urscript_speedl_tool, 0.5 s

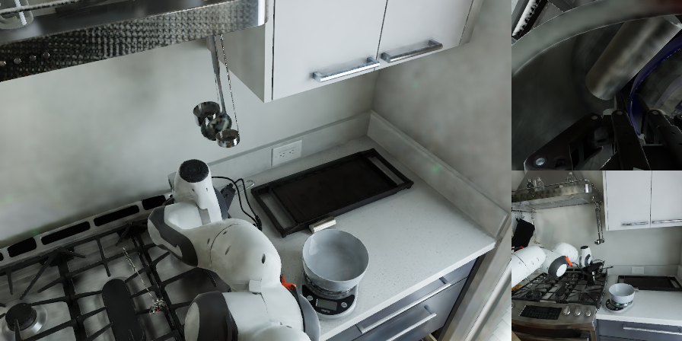R -207 969 899, -18 92 36, -32 29 -90, 14. Camera 1035, 0 64 76, 100 0 0

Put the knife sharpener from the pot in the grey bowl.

speedl(in_tool([0.000, 0.001, 0.000, 0.00, 0.00, 0.00]), a=5)
rq_move(213)
